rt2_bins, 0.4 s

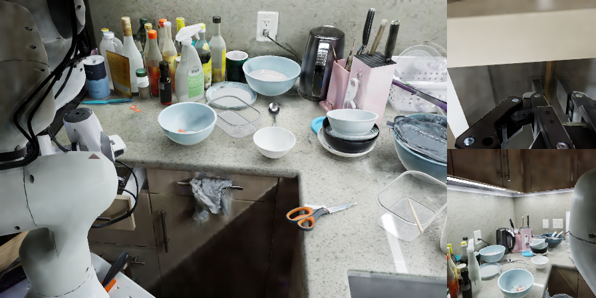R 344 317 -109, 17 9 -98, -44 90 1, 19. Camera -208 -515 766, 65 47 -60, 58 -81 0

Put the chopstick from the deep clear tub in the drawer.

0 117 123 196 117 148 129 199
